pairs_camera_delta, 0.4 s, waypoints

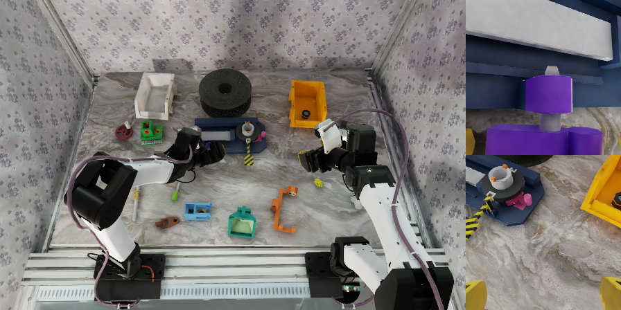R 233 -18 887, -40 -28 87, 86 -44 25, 68. L -84 -3 1047, 39 -15 91, 87 -27 -42, 86. Camera 947, -1 -49 -87

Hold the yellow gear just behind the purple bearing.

R: position x=+22 y=+38 z=+31 rotation rx=-19.3 ry=+9.6 rz=-10.7 grip=-22 | L: position x=-15 y=+3 z=-33 rotation rx=+0.7 ry=+0.0 rz=+0.0 grip=+1
